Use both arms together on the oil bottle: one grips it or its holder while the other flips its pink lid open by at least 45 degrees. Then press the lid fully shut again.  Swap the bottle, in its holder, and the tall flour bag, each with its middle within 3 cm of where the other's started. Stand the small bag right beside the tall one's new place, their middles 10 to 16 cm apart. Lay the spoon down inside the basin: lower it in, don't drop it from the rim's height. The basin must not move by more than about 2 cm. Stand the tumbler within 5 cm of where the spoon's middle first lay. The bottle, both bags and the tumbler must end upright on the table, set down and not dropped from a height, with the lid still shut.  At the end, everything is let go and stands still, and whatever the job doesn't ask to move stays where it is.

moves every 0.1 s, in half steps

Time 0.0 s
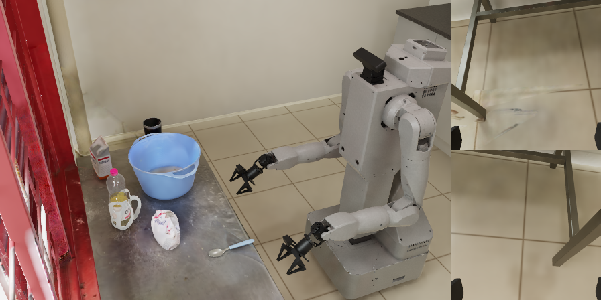C534 R509881721423560478463485592089e654851768 L558877583428559464468517593089e698851644 E500531

R504484501500498500460 L501482503500502500462 B500500499
R504464506500498500460 L506468500501502498461
R509436510498496499469 L511442504501504496475
R510418514497496501489 L514426507503506497500
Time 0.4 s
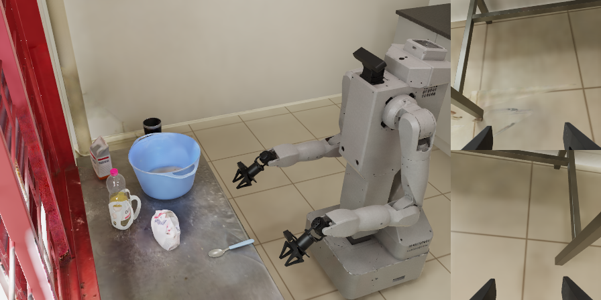C534 R511874720424560476460487591044e655851769 L559870585427561468470515594048e698851642 E500531

R514398520497494501500 L515404505503506497500
R518386521497494501500 L517394506504508495500
R520380520497492501500 L526396505502508494500
R512418515e488498528 L510422502e556422263
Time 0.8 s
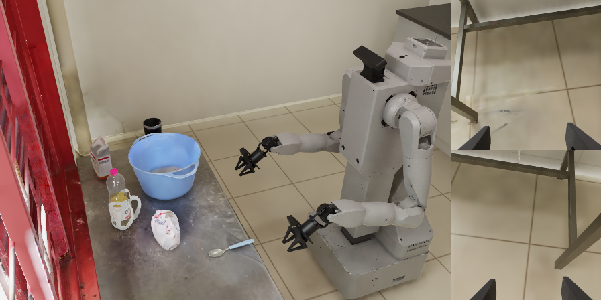C534 R515855723425560471456489589044e654848776 L561851589425561474476511596050e700847634 E500531

R512412515500496500500e470502564 L511414500498504493500e551404214
R515402516498494499500e411460691 L515404505502508488500e535382192
R520380522499490502500e386424737 L522364510505510487500e522350182
R521352531499490502500e374392748 L529324513505512487500e510314174
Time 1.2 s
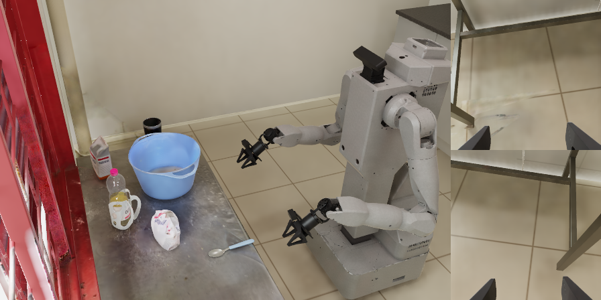C534 R516846725426559468455492589044e649845790 L560844591424561478478508597050e704842615 E500531

R523370525500490500500e386388720 L533342510504512484500e508310203
R534346523501488498500e379364722 L541326515504514482500e502290212
R531370520501488498500e390370696 L546356514503512480500e504298242
R537350522501488496500e393362684 L551338517503512480500e496294260
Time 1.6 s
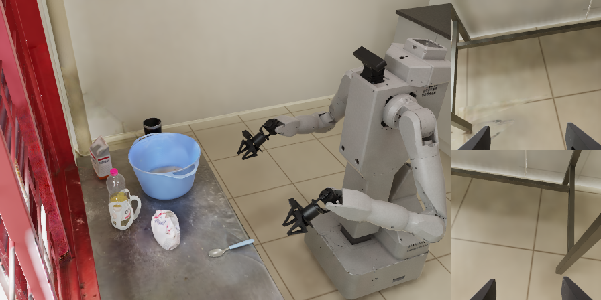C534 R518834727427559466453494588044e640836807 L559830592423561482482506598050e704831595 E500531

R534374519503488497500e405370661 L550364510501510479500e498304289
R537356520503488499500e410368648 L551344512501512479500e491304307
R541338521501486498500e410356642 L552328515503512480500e485294318
R534366517502488501500e424368621 L548354509500510483500e490310345
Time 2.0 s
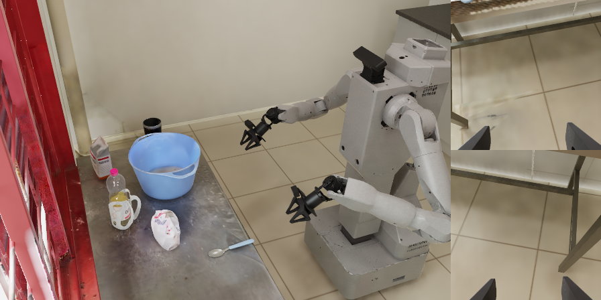C534 R521820729429560462450496586044e631823823 L562816595425565488487503599050e702815577 E500531

R534352519502488501500e430374604 L545340510501510485500e485320365
R536342519500488500500e432368599 L545330512501512485500e484316379
R527376514501490503500e447384581 L535364504500508489500e490342405
R527376514501490503500e456392569 L531356503499508491500e486356421
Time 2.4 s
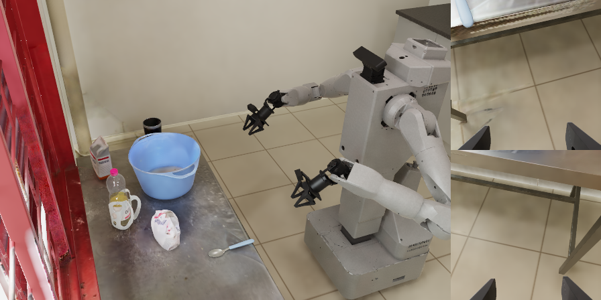C534 R525800732432560458446498584044e622806836 L566798598428569494493501600050e699796563 E500531

R529374513499490502500e462398558 L530358506501510492500e488360432
R526368516501490504500 L525350507502510494500e488362440
R524378515501490504500 L523360506501510496500e491366448
R526388511499490502500e481396546 L521366506501508496500e495368456
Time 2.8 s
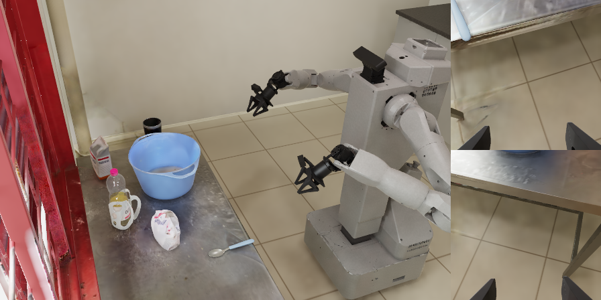C534 R529775735434558452441500581044e617789844 L568783601429571499498499600050e697781556 E500531

R522412510501492503500e489400543 L519392500499506497500e500386464
R518432509502494501500e492418533 L517416495e506402470
R516458504 L515436493e511416476
R513474500503496499500 L512454490e513430481
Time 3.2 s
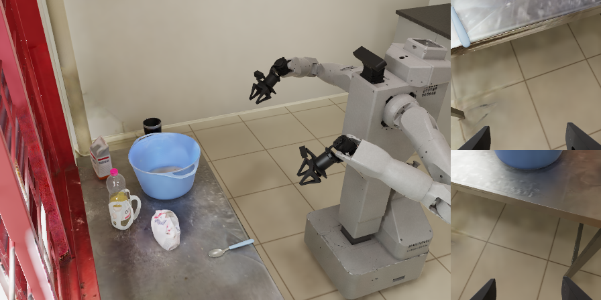C534 R532762737436558449439501579044e616775850 L569775602430572501501499600050e697770553 E500531

R508484501e503464514 L507468488e514444486
R508480501e507458517 L505480487e512458490
R508486501502496501500 L503486486
R509494499 L502492488
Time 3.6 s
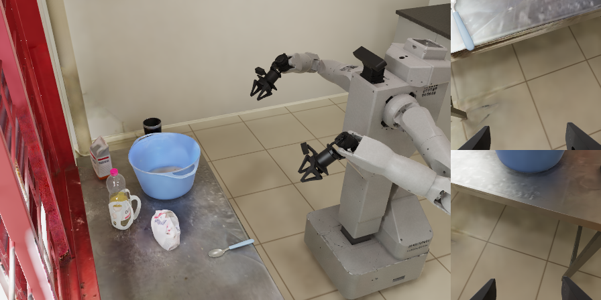C534 R533757737436558449437500578044e616769852 L570771602430571500501500600050e698763551 E500531

R506492500e505478510 L501500492
R506484500e505472510 L503506492e508478495
R506490500 L503506492e510472495
R508496496501496498500 L502496490e510472495
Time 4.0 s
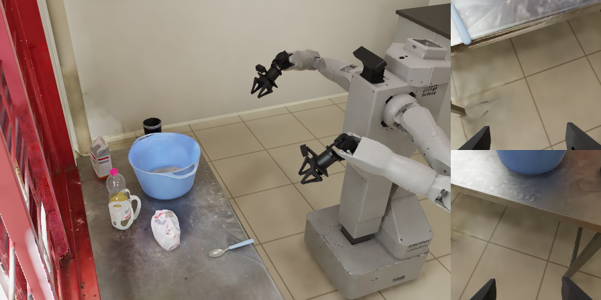C534 R534754738437558448437500578044e616765853 L570773602431572501501500600050e699761551 E500531

R505494498 L498482489
R504496499e504488506 L499498496
R504498499e504488506 L501520503
R503508497 L501520503
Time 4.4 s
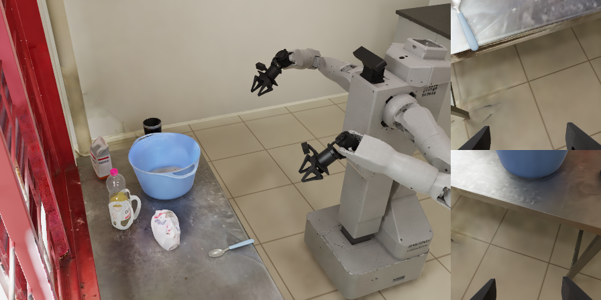C534 R534753738437557448437501578044e617764853 L570771601430572500500500600050e700759550 E500531

R506514496 L499506502
R503502497
hold
hold
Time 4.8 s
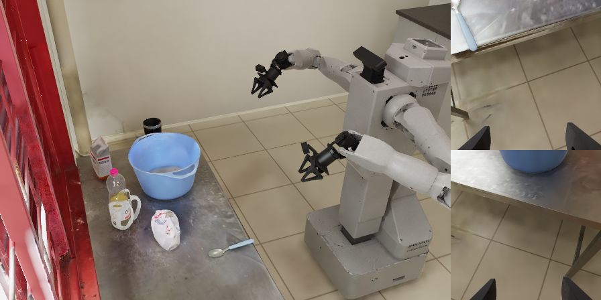C534 R534754738438558448437502577044e617764853 L570771601430571500500500600050e700759550 E500531

L502506501
L502506501
R503504499 L501504498
R500504500 L501504498
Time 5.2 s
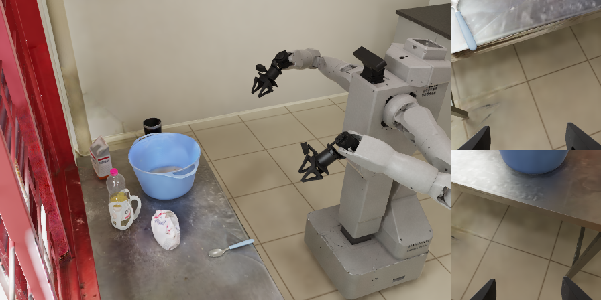C534 R534754738438558448436501577044e617764853 L570771601430571500500500600050e700759550 E500531

L501504498
hold
hold
L500504500
hold
hold
hold
R500504500
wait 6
Le501494498
Le503484499
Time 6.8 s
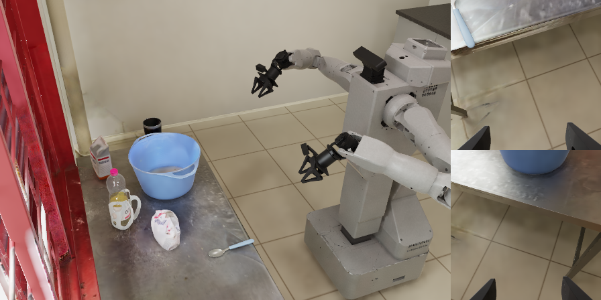C534 R534754738438558447436501577044e617764853 L570773602431573501501500600050e700758550 E500531

L499494497e503476497
L498486495e503476497
L499494497e503476497
L502506501e503476497
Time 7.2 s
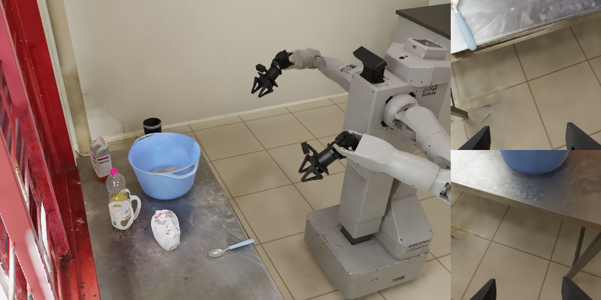C534 R534754738438558447436501577044e617764853 L570771601430572500500500600050e701754550 E500531

R502504501 L500506500e503476499
L499496497e503474499
Le503474499
R500504500 L501504498e504476499
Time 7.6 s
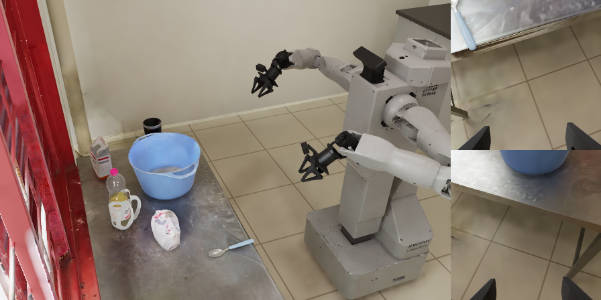C534 R534753738437558447436501577044e617764853 L570771601430572500500500600050e701750550 E500531

R500504500 L500504500e503476499
R500504500 Le503476499
R500504500 Le503476499
R500504500 L501504498e504476499
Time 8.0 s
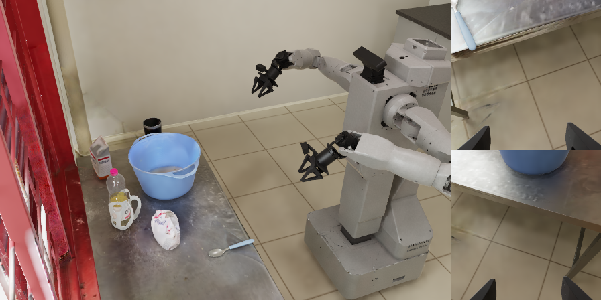C534 R534753738437558447436501577044e617764853 L570771601430572500500500600050e702746550 E500531

R500504500 L501504498e504476499
R500504500 L501504498e502476501
R500504500 Le502476501
Le504458501
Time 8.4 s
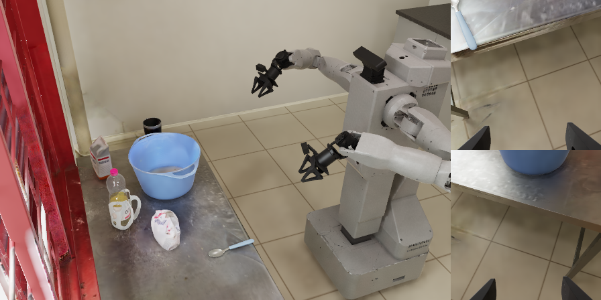C534 R534754738437558448436501577044e617763853 L570771601430572500500500600050e703742550 E500531

L500504500e506446500
Le504440499
R503490499 L502490501e504442501
R500488500 L506496502e502444501
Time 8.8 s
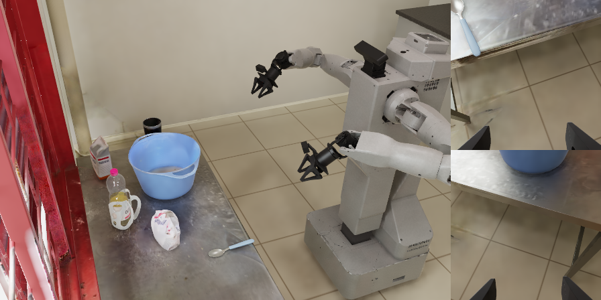C534 R534754738437558448436501577044e620761853 L569769600428570499499501600050e703735550 E500531

L510514502502500494500e502446501
R503506499 L509516503503500492500e500446500
R503504499 L509512503502500494500e500444500
Le498446499
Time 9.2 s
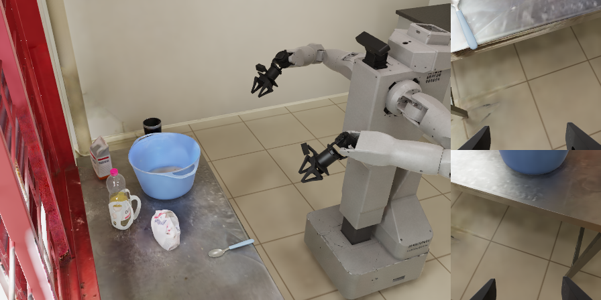C534 R534753738437558448436501577044e623756853 L570770600430571499499500600050e704728550 E500531

Le498448499
R503504499 L504512501e496452501
R503504499 L504514501e494452500
R503504499 L501506503e494452500
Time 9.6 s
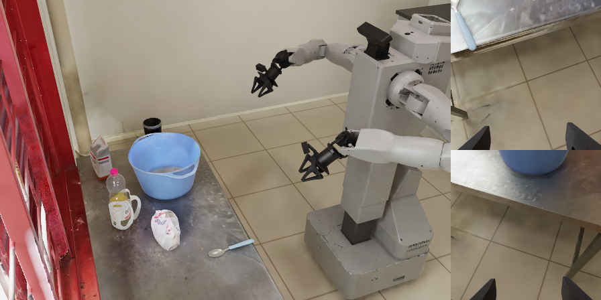C534 R534753738437558448436501577044e626749853 L570770601430571500500500600050e703720550 E500531

R500504500 L501506498e494452500
R499506502 L501506498e492452499
R499506502 L502506501e491452501
R501506503 L502506501e489454500
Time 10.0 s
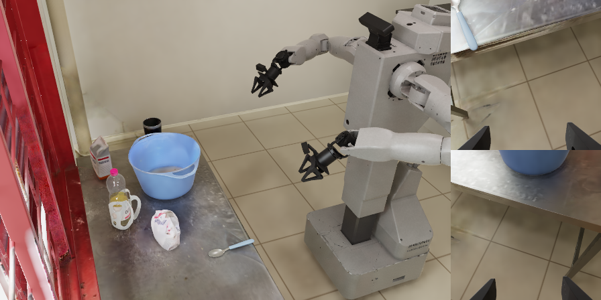C534 R534753738437558448436501577044e629742854 L570770601430571500500500600050e702713550 E500531

R503506499 L501506503e489454500
R503504499 L502506501e487454500
R500504500 L501506503e487454502
L502504501e487454502
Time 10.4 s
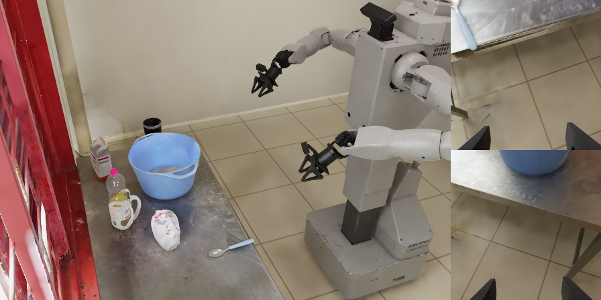C534 R534753738437558448436501577044e631733854 L570770601430571500500500600050e700705550 E500531

R502506501 L500504500e485454501
R503504499 L502504501e485454501
R503504499 L502506501e484456503
L501506503e482456502
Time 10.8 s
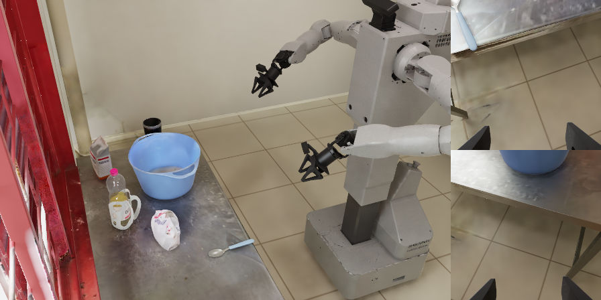C534 R534753738437558448437501577044e632723854 L570770601430571500500500600050e698698550 E500531

L500506500e482456502
R502504501 L500504500e482458502
L502504501e482458504
L502506501e482458504
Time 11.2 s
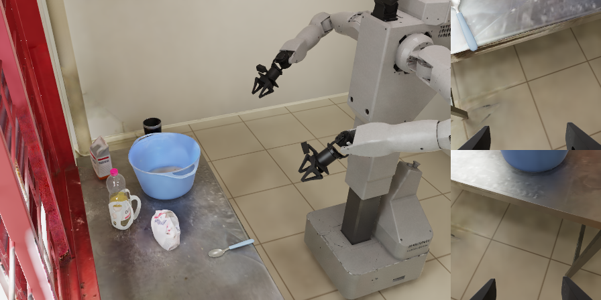C534 R535754738438558448436501577044e632713854 L570770601430571500500500600050e696692550 E500531

L501506503e480458503
L501506503e479460505
L501504503e479460505
R502504501 L500504500e479460505
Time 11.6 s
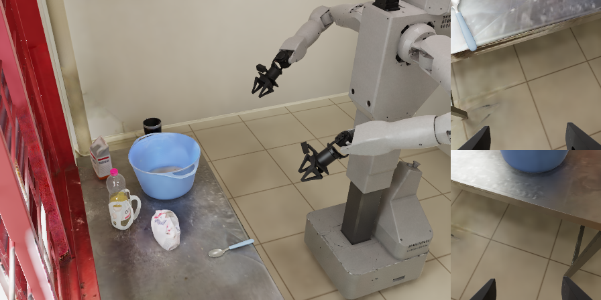C534 R534754738438558448436500577044e631704853 L570770601430571500500500600050e693685551 E500531

R500504500 L500504500e479460505
R503508499 L502504501e478462507
R503508499 L501506503e480466508
R503506499 L501506503e481468506
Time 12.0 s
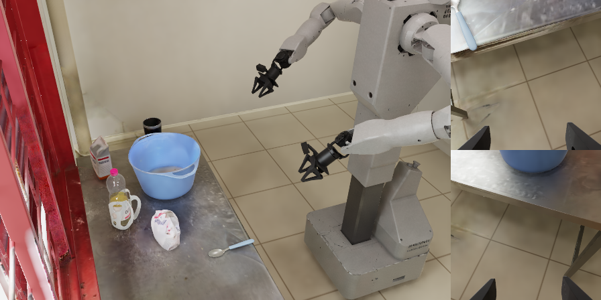C534 R534754738437558448437501577044e632700852 L570771601430572500499500600050e690680552 E500531

R503506499 L502506501e485476505
R503508497 Le488482504
R505516498 L499508497
R504514499 L501510498
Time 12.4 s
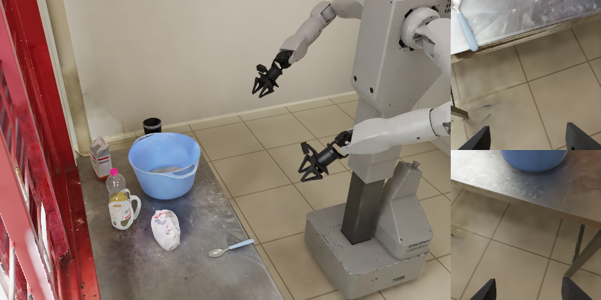C534 R535754738438558448436501577044e633698851 L570770601430571500499500600050e689677552 E500531

R501504498 L501506503
hold
hold
R503504499
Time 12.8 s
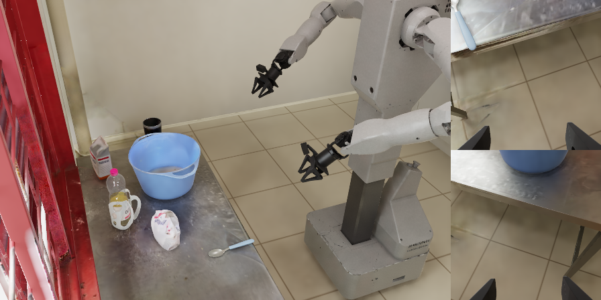C534 R535754738437558448436501577044e633698850 L570771601430571500500500600050e688677553 E500531

R503502499
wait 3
B505500500
B510499500
B514499500
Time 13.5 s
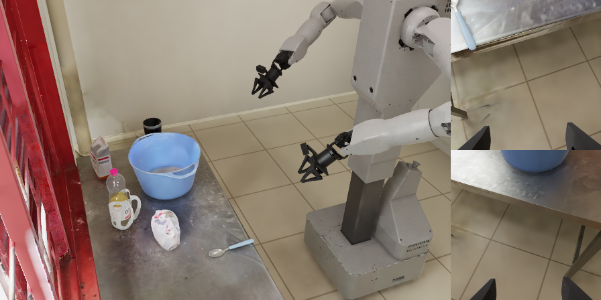C534 R534755737438558448436501577044e632698850 L569771601430571500500500600050e687677552 E500531

L498496499 B518498500
R499496502 L498496499 B519497500
L498496499 B520497499
L500496500 B520497500
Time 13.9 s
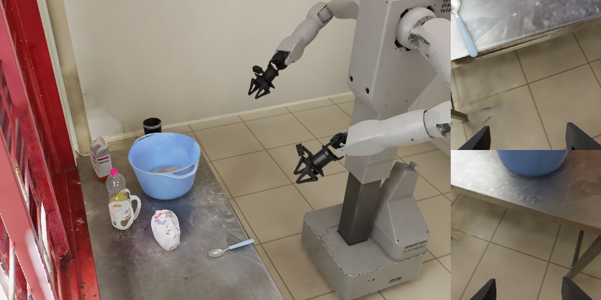C534 R530755736438558448436501577044e628698849 L565772600430571500500500600050e683677551 E500531

L500496500 B520497500
L500496500 B520497500
L500494500 B520497500
L500496500 B519497500
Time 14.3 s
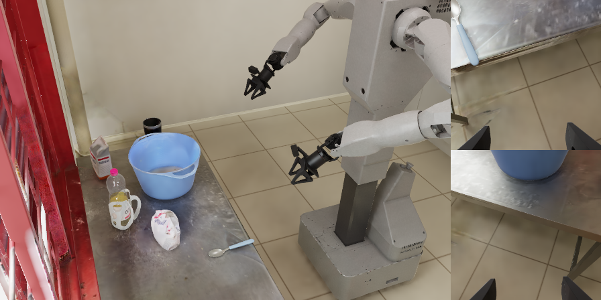C534 R525755735437558448436501577044e623698847 L560772598430571500500500600050e678677550 E500531

L500496500 B519497500
L500496500 B519497500
L500496500 B519497500
L500496500 B520497500
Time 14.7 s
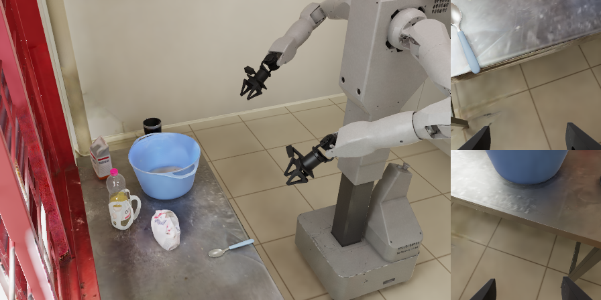C534 R520755734437558448436501577044e618698846 L555772597430571500500500600050e673677549 E500531

L500496500 B520497500
R500496500 L500496500 B520497500
L500496500 B520497500
R500496500 B520497500
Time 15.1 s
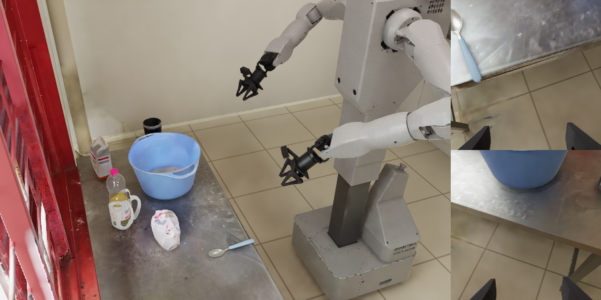C534 R515755733437558448436501577044e614698845 L550772596430571500500500600050e668677548 E500531

B520497500
R500496500 B520497500
B519497500
B519497500
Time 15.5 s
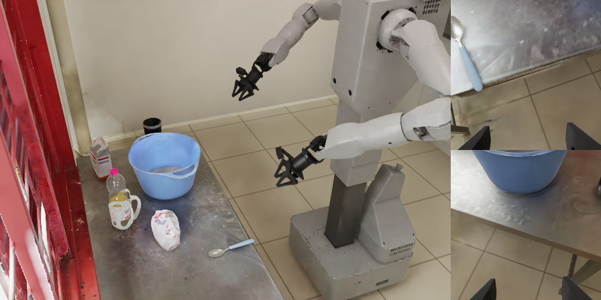C534 R510755732437558448436501577044e609698844 L546772595430571500500500600050e664677546 E500531

B519497500
R500496500 B519497500
R500496500 L501496498 B520497500
R500496500 B520496500
